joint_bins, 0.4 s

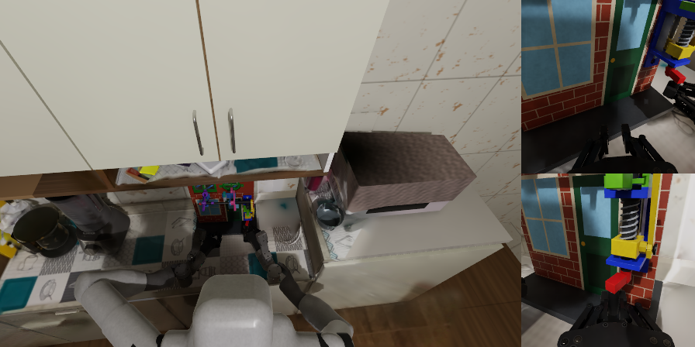R joints 18 19 -53 -75 27 -18 -14, 540 6 83, 88 48 1, 48 -88 0, 12. L joints -73 54 126 -102 -84 -36 25, 503 139 80, 86 -43 -27, -40 -90 16, 18. Camera -78 -32 1231, 63 -2 -77, -1 -100 2

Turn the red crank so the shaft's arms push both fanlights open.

128 128 128 128 128 128 128 0 128 128 128 128 128 128 128 62
